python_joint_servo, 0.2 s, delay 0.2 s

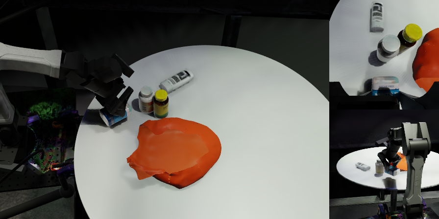R joints 8 91 76 -43 -11 -31, 372 62 68, 50 27 -82, 64 -76 14, 58. Camera 583 -723 1172, -4 58 -81, 100 8 1
arm.servo_j([0.136, 1.580, 1.333, -0.748, -0.198, -0.545])
arm.gripper.move(0.058)

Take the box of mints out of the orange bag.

arm.servo_j([0.143, 1.592, 1.240, -0.630, -0.171, -0.521])
arm.gripper.move(0.017)
